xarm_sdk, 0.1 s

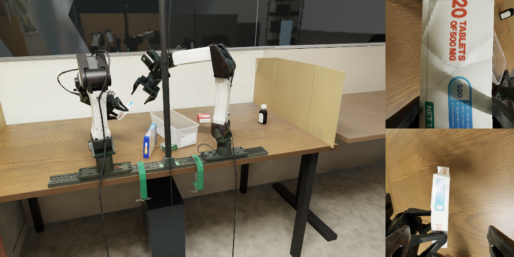R 281 72 233, 38 56 -74, -17 -74 -65, 68. L 258 157 168, 23 -79 -56, -35 -61 71, 52. Camera -1024 196 577, 89 -26 -36, -29 -96 0
right.set_servo_cartesian([280.6, 72.1, 232.5, -138.9, -10.5, -22.2])
right.set_gripper_position(612)
left.set_servo_cartesian([258.0, 157.3, 167.7, 128.4, -24.6, -1.8])
left.set_gripper_position(466)

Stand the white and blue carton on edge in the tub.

right.set_servo_cartesian([281.1, 79.2, 240.5, -137.8, -10.3, -21.8])
right.set_gripper_position(605)
left.set_servo_cartesian([260.6, 155.0, 175.4, 126.7, -26.0, -1.2])
left.set_gripper_position(441)
